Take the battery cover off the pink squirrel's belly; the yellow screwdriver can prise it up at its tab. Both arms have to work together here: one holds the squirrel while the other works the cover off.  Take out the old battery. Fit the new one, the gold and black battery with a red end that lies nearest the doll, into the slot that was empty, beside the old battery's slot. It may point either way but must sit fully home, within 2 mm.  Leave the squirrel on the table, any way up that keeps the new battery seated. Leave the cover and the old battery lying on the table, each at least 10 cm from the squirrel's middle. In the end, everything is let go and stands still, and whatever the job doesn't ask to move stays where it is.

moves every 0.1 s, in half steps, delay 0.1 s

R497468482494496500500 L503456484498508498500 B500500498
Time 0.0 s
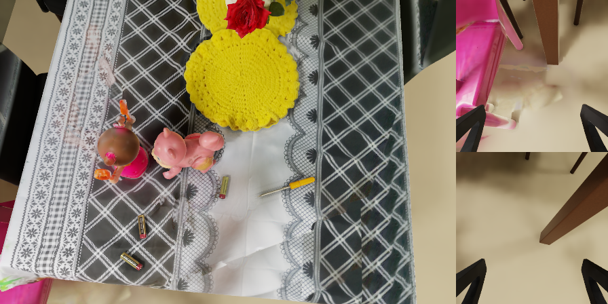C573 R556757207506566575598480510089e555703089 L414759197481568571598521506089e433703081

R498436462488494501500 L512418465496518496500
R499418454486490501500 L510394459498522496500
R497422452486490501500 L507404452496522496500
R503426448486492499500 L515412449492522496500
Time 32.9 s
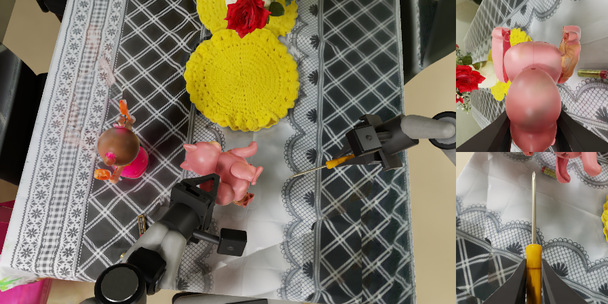C573 R560666299439576479468501595014e624608227 L503666288550555567488581443036e432599195

L489496495484502468490
L487498492484502468490
L489498491482502468490
L489502491480502467490
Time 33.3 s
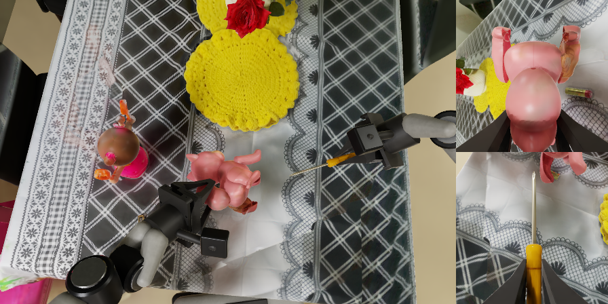C573 R560665300439576479468500595014e624607227 L502666285564549559505574433036e431600193

L491502489480504467490
L491500489480504467490
L495500489480504467490
L495500489482506468490
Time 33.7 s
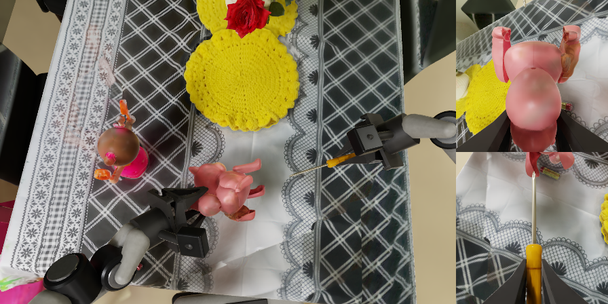C573 R561665300439576479468500595014e624607227 L500668282576541550519559422036e431603192

Re498486504 L497500490482506468490
Re498486504 L501498490480506465490
R501496504 L501496492480504465490
R500496504 L499496492482504466490
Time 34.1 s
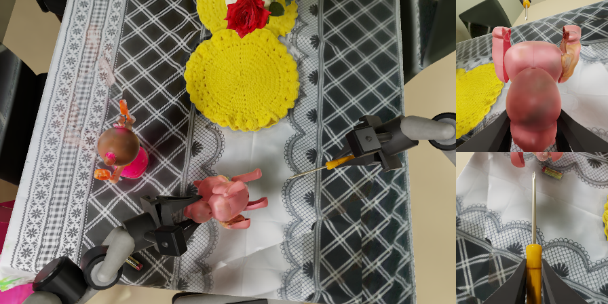C573 R560666299439576479468501595014e624606227 L498669278586529541528541413036e431608192

L499496490482506466490
R474502483497500506490 L501496494483504472490
R450504466497500508490 L502496496487504476490
R436506452497500510490 L502494496489504476490e507530495
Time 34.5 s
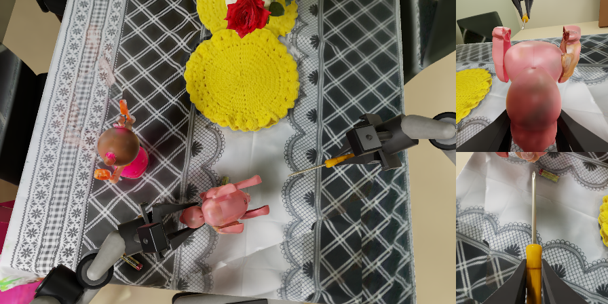C573 R558665299437575480469499595014e625606227 L497670275592516536532523408036e433613192

R458510465495500507490 L502492502494502485490e505522495
R464510467495502505490 L502496498492502485490
R456508466495502505490 L505494495490504481490
R449506457495500507490 L502494498492504481490
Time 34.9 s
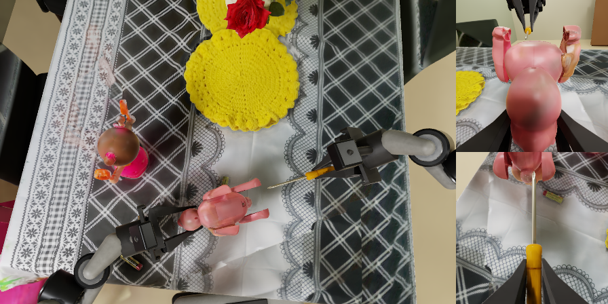C573 R549666292433571479469499595014e625606226 L497670273594507533532512406036e433617190

R460508467495500507490 L500494502494502485490
R474506479495500505490 L503492504497502490490
R489504491 L503502504499502492490
R495502493 L501510506499500492490
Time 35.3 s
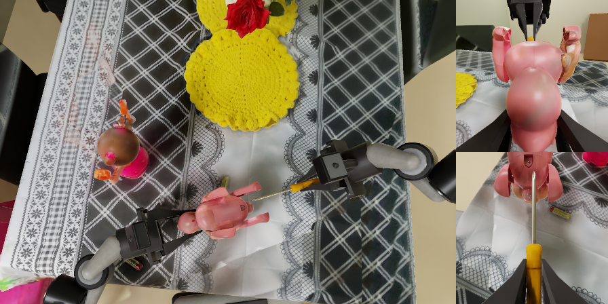C573 R543666287430568478469499595014e626607225 L496671272595501531531505405036e434620190

R495502495 L503514504497500492490
R495502493 L506510503499502492490
R497504496 L505506507499500494490
R497502496 L503502508501500494490
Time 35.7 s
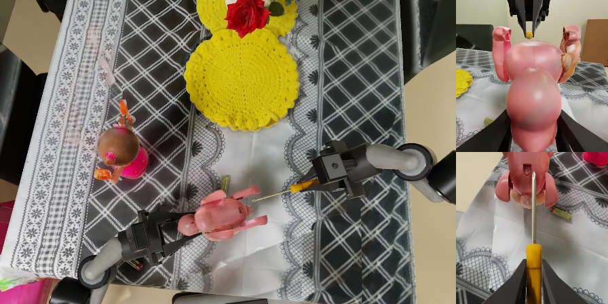C573 R542666287430568478469500595014e626608225 L496676271595498531531501405036e436624190

R498500498 L503504506501500494490
L501504506501500494490
L503500506
L503494508
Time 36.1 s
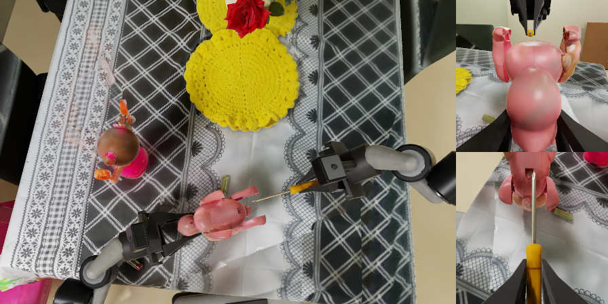C573 R542667287430568477469500595014e626608225 L496678271595497531531500405036e437626190

L503490510
L503488510
L503488508
L503490506
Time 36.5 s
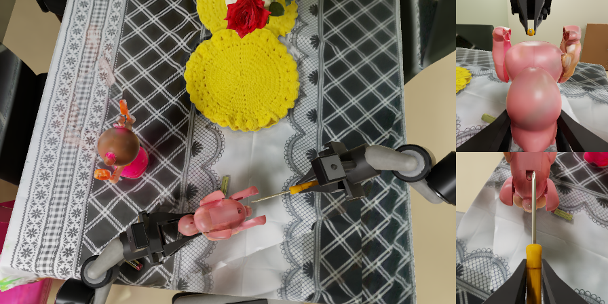C573 R542667287430568477469500595014e626608225 L496678271595496531531499405036e438627190

L501494504
L500494504
L500496502
hold
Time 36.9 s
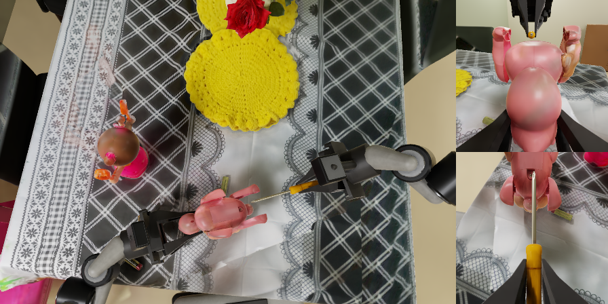C573 R542667287430568477469500595014e626608225 L496677272595495531531500405036e438627191

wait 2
L500504500
L500508500
L500512500
L502514496
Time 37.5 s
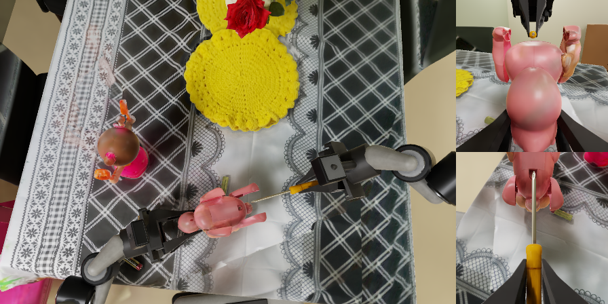C573 R542667287430568477469500595014e626608225 L496678273595495531531501405036e438628191

L502516496
L503516494
L503516494
L503516494
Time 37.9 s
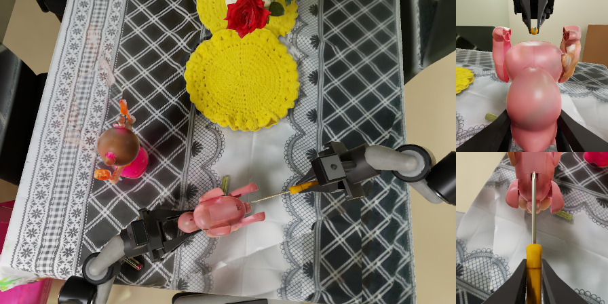C573 R542667287430568477469500595014e626608225 L496680273595495532532500405036e439629191

L502516496
L500500500500500500490
L500500500
L500504498
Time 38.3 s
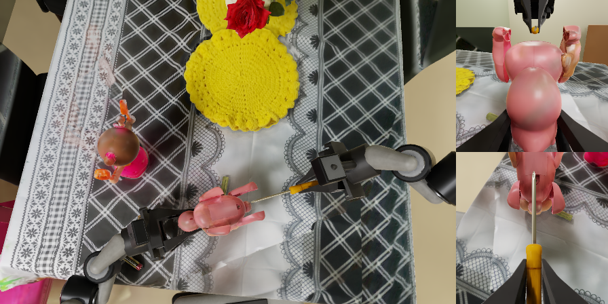C573 R542667287430568477469500595014e625608225 L496680273595494531532501405036e440631192

L500504496
R494512499 L499506496
R490522499 L500506496
R488526497500502498490 L499504496
R492524497 L498504498
R496518501
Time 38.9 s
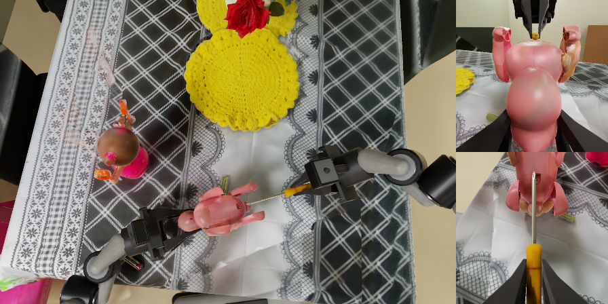C573 R540670286430568478470500595014e625610225 L496680273595494531532501405036e440631192

R494516501
R498512502
R498512500
R498512502
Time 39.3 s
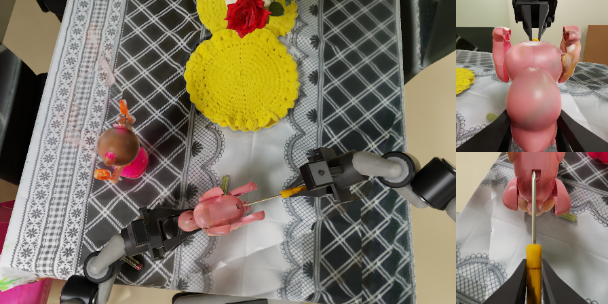C573 R539672286430568478470500595014e624611225 L496680273595494532532501405036e440631192

R498512500
R498510500
R500506502
R500504502
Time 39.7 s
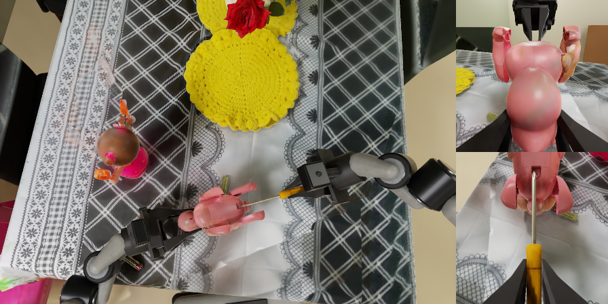C573 R538674285430568478470501595014e623612226 L496680273595494532532501405036e440631192

hold
R502504502
hold
hold
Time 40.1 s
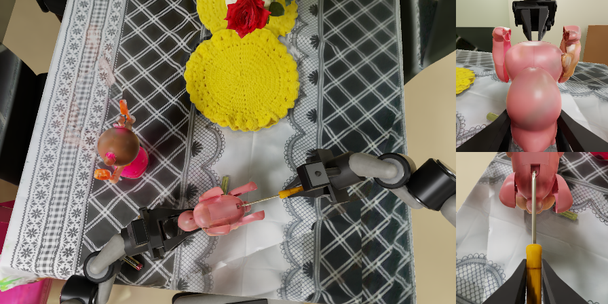C573 R539674286431569478470501595014e623612226 L496680273595494532532501405036e440631192

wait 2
R496504500500502500490
R492510499
R490510497
R492506497
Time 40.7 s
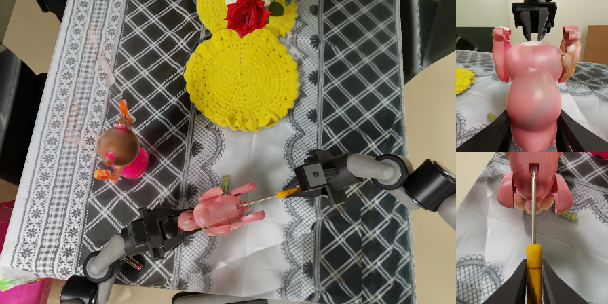C573 R538676286430568479471500596014e623613226 L496680273595494532532501405036e440631192

R494502497
R492500497
R491498495
R491498495
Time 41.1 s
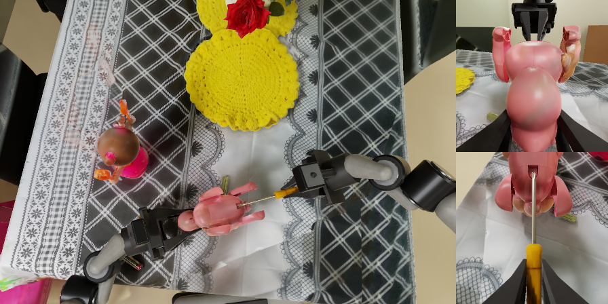C573 R537676286430568479471500596014e623613226 L496680273595494532532501405036e440631192

R491498495
R489496493
R487496492
R487494492
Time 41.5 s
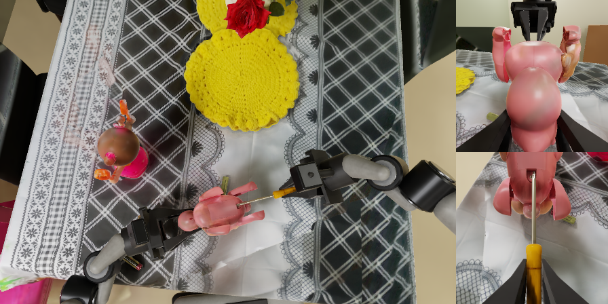C573 R536675286430569479471500596014e622613226 L496680274595494532532501405036e440631192

R493492495
R499490496
R502488498
R504486499
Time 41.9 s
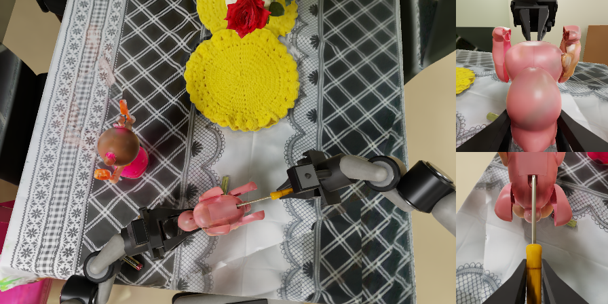C573 R534675285430569479471500596014e622613226 L496680274595494532532501405036e440631192

R504482500
R504478502
R502482502
R500488500
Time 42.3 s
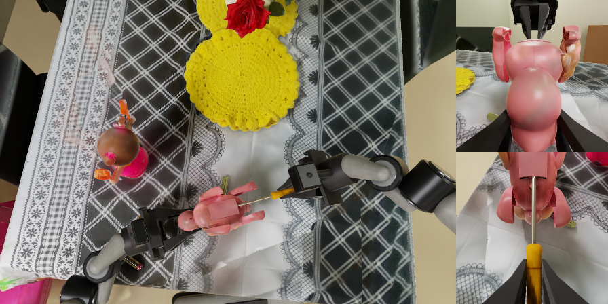C573 R535673285430568479471500596014e623612226 L496680274595494532532501405036e440631192

R500492498
R500492498
R502494500
R500496500
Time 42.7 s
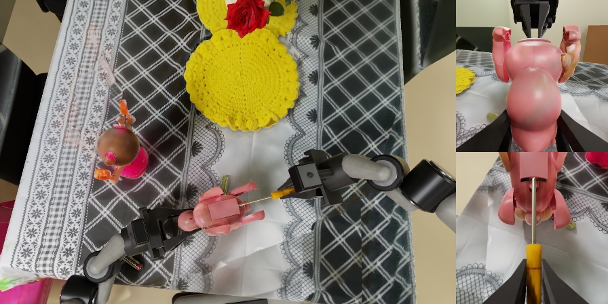C573 R535672285430568479471500596014e623612226 L496680274595494532532501405036e440631192

R500496500
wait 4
R529496510
R556496519
R575498530
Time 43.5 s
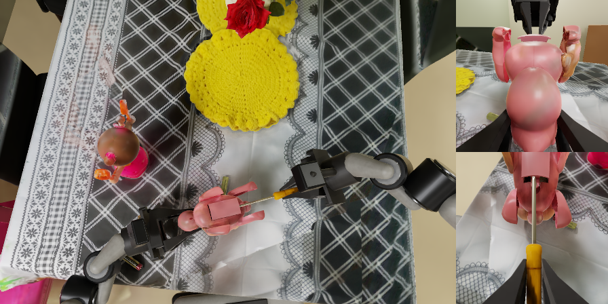C573 R537671285430568478470500595014e623611226 L496680274595494532532501405036e440631192

R568526533501502494490
R553548531503500492490
R546560532503498490490
R531560528503496492490
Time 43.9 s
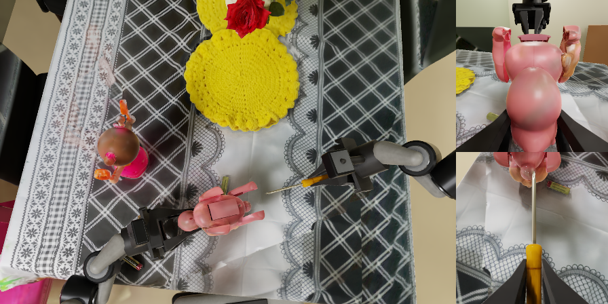C573 R551676292433572479471501596014e624611226 L496680274595494532532501405036e440631192

R526560532505498493490
R525562527503498492490
R499560510
R478550497
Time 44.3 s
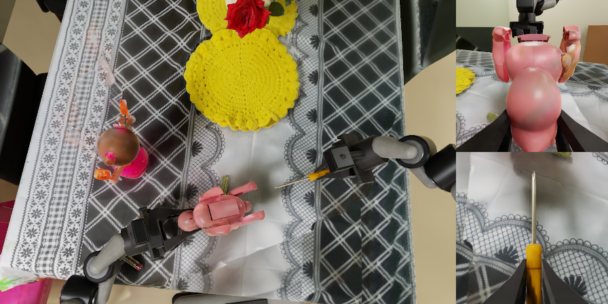C573 R558688298438576480470501595014e619617228 L496680274595494532532501405036e440631192

R467542492
R474534495
R484532496
R489524495
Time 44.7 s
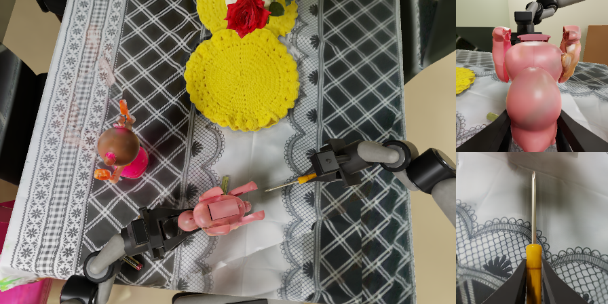C573 R553694297438576479469501595014e616622229 L496680274595494532532501405036e440631192

R491522495
R492522497
R493524495
R493522495
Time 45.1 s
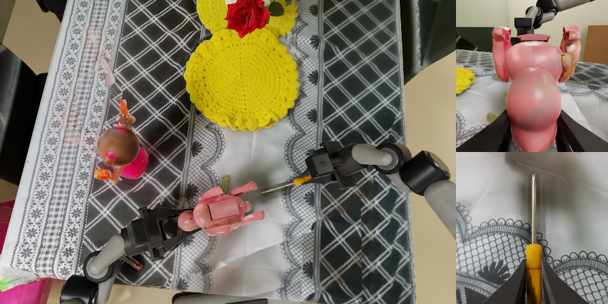C573 R552697297438576479469501595014e614624230 L496680274595494532532501405036e440631192

R494516497
R496516500
R498516500
R498512498
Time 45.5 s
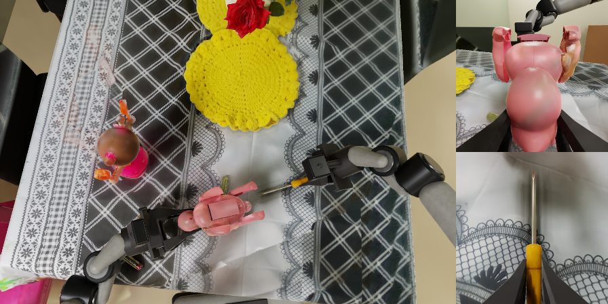C573 R551700296438576479469501595014e613625230 L496680274595494532532501405036e440631192

R498508498
R500506500
R500506502
R500506500
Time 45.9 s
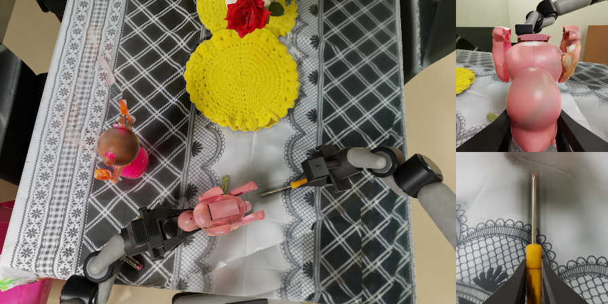C573 R551701296438576479469501595014e613625230 L496680274595494532532501405036e440631192

hold
hold
hold
R500500500502500498523
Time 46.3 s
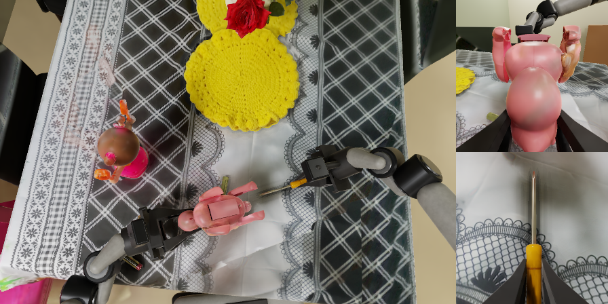C573 R551701296438576479469501595014e612626230 L496680274595494532532501405036e440631192

R500500500502500498523
R500500500500500500519
hold
hold
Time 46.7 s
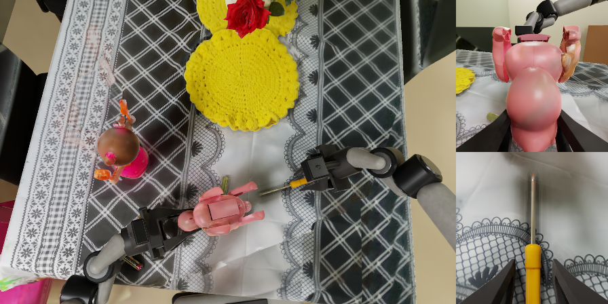C573 R551701297438576480469500595034e613625230 L496680274595494532532501405036e440631192

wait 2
R512454501
R522410505
R529382512
R532380516
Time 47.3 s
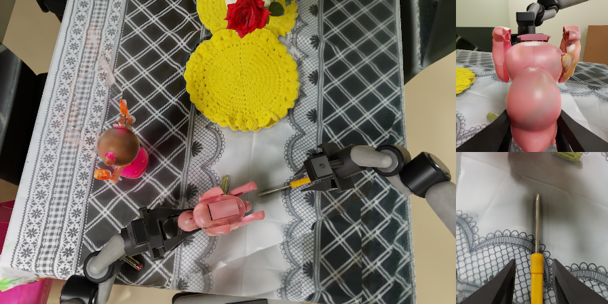C573 R551691296437575479468500595034e616621229 L496680274595494532532501405036e440631192

R515384506
R502386500500500496500
R477418487501500488500
R454448478504500484500
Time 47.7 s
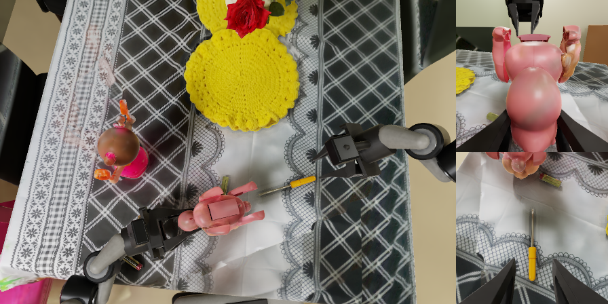C573 R553669297439577480469500595034e623608228 L496680274595494532532501405036e440631192

R445468473504500486500
R441480472506500487506
R437484476508502485506
R429486473506500485500
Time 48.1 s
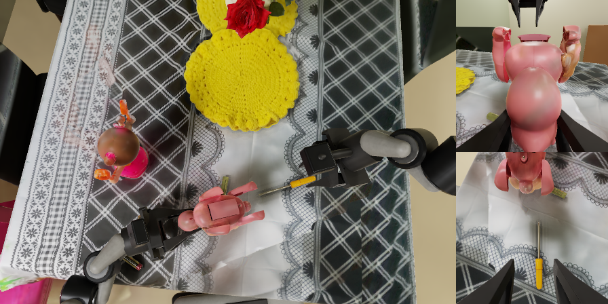C573 R543664291448583482470501595037e623602229 L496680274595494532532501405036e440631192

R452488484505500491500
R453488486505500491500
R446490479506502487500e471506523
R437488474506500487500e465508526
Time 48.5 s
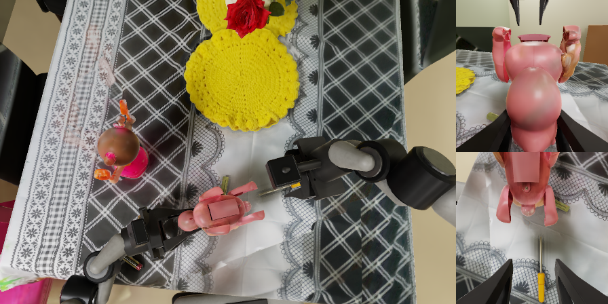C573 R533663287456588485471502596039e618602233 L496680274595494532532501405036e440631192

R444486479505498495500
R461492487503500492506
R467494490503502492506
R467492488503500492500
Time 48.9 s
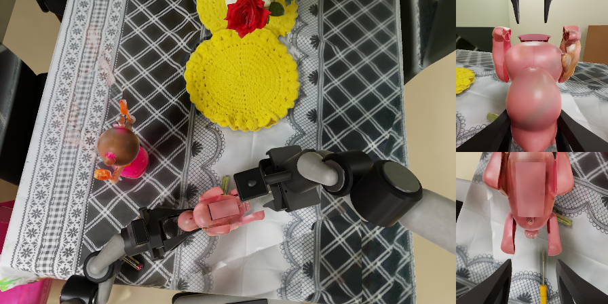C573 R524662282461591486471502596043e613603237 L496680274595494532532501405036e440631192

R469490490505500495500
R477492493
R481494494502500496500
R485496494
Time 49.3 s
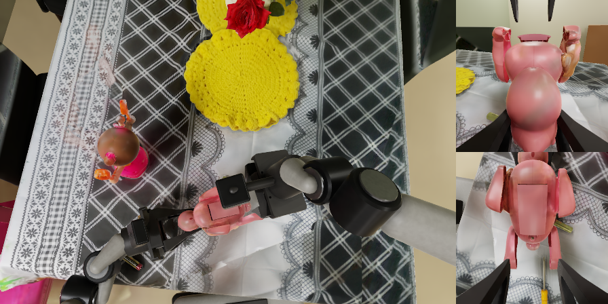C573 R519661280465593488471501596044e609603239 L496680274595494532532501405036e440631192

R484494496502500496500
R486496496
R485496494502500496500
R490496499
